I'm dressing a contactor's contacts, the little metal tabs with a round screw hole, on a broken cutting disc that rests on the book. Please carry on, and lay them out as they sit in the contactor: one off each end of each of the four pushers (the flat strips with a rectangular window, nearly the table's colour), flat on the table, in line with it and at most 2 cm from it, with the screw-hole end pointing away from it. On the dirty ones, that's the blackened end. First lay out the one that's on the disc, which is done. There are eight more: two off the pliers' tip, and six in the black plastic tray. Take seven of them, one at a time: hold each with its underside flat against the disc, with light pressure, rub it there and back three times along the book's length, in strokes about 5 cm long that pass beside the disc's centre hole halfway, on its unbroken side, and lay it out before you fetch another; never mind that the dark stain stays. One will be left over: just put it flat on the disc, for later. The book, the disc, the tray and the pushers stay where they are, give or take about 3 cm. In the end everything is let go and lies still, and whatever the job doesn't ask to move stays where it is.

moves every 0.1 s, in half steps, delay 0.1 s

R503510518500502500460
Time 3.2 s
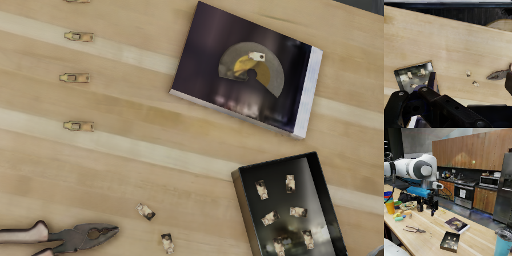C568 R547609241497599488400497499087e551558132

R507520535500504500460
R518546580502518501460
R527570619503530499460
R537592650503552499473
R542604664500566500484
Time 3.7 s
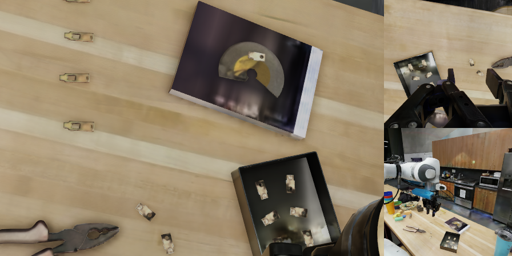C568 R549614252497600492400498507039e550554139

R542606669500582500500
R537600673502594501500
R533592675503602499500
R531586679504608498500
R533586680504610498500
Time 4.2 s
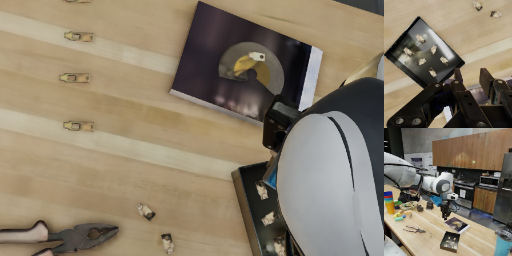C568 R557637285496600497422499563029e548545170

R532586682504610498500
R533588683504604498500
R537590685502598497500
R537586661500586496500
R535580641500576493500
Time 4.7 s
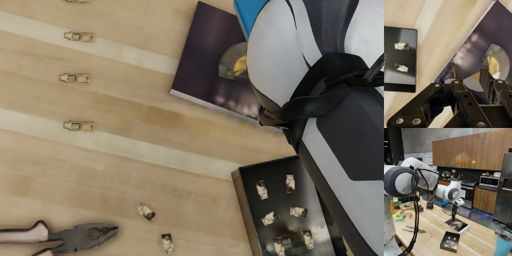C568 R562652312497600502472498596029e551547198

R528566602499558495500
R523550572501544494500
R515532541501526494500
R512518523501514494500
R509506512500506496500
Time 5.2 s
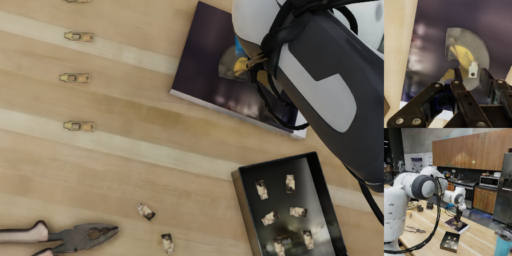C568 R565666327499600501504499600029e555554217

R508502510503504495500
R508498510
R508498510
R508498507
R509498505
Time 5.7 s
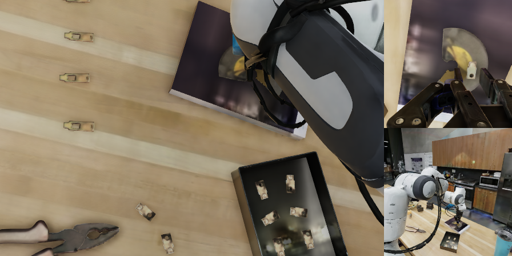C568 R565667328499600501505499600029e555555218

R505500503
R503500502
hold
hold
hold
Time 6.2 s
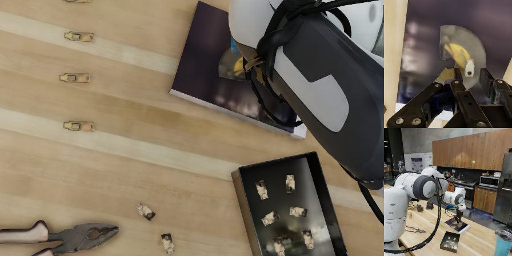C568 R566667329501600502506498600029e555555218

hold
R500504500
R497512501
R497516501
R496520500
R496522500
R497520498
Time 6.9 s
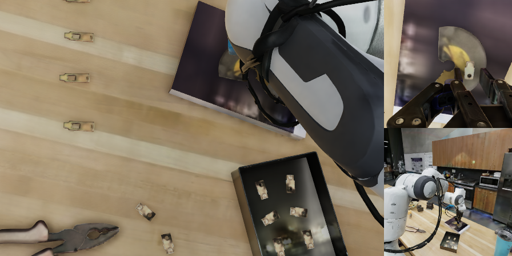C568 R566669329501600502506498600029e555555219

R497518498
R498516496
R496520495
R496522495
R497524493
R497526493
R497528493
R497530493
R497530493497500501492
R497530493497500501492
R497530493497500501485
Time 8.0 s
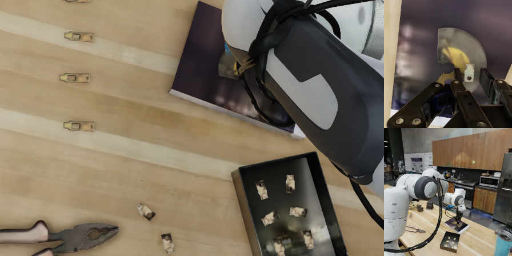C568 R566670330501600503506497600026e555556219

R498534492497500501493
R498534492497500501491
R498532492
R498532492
R498528492
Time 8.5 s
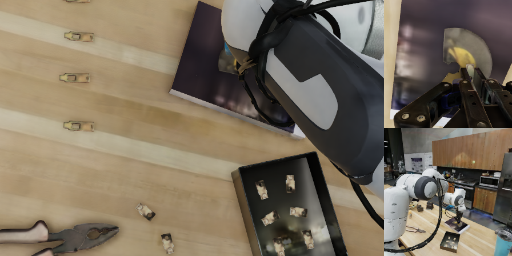C568 R565670330501600503506497600013e555556219

R498528492497500501487
R498528492497500501487
R498528492497500501488
R498528492
R498528492
R498528492
R498528492
R498528492
R498528492
R498528492
R498528492
R498528492
R498528492
R500500500500500500490
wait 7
R491486499
R481470500
R431466503500498500490
